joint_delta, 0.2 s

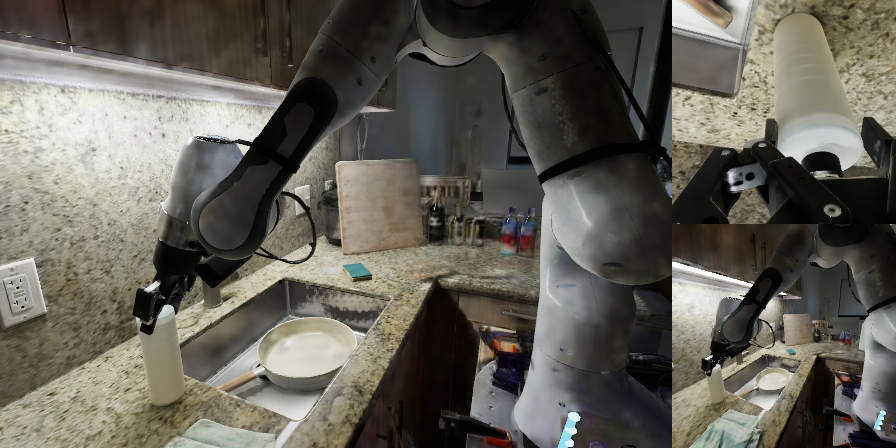R joints 5 21 10 -122 -8 167 7, 652 182 162, 38 12 -92, -27 96 1, 64. Camera 125 546 476, 42 -87 -25, -90 -43 -2

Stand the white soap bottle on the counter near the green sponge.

R505514494517481497519460
